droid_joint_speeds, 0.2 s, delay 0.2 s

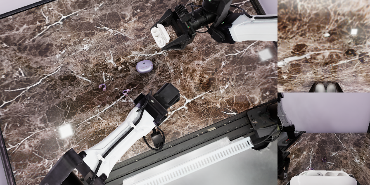R joints 27 116 63 47 -72 -5, 359 -71 189, -9 100 -3, 100 8 -3, 69. L joints -66 121 85 -55 -1 112, 156 46 16, -1 2 -100, -3 100 2, 26. Camera 126 91 766, 17 -7 -98, -37 -93 0

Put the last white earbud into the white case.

[0.00, 0.00, 0.00, 0.00, 0.00, 0.00, 0.33, 0.00, 0.00, -0.01, 0.00, 0.00, 0.00, 0.76]
